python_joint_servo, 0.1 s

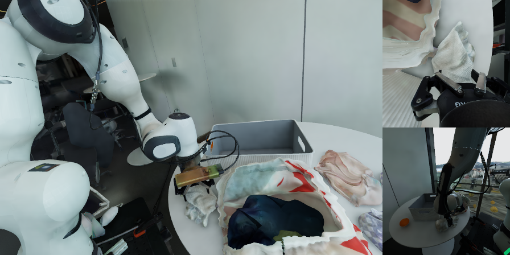R joints 55 21 -26 -150 41 166 -83, 376 143 19, -1 0 -100, -95 31 1, 88. Camera 188 -392 556, 36 85 -40, 87 -46 -20
arm.servo_j([0.955, 0.363, -0.453, -2.623, 0.722, 2.890, -1.445])
arm.gripper.move(0.088)

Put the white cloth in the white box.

arm.servo_j([0.904, 0.400, -0.401, -2.611, 0.776, 2.924, -1.497])
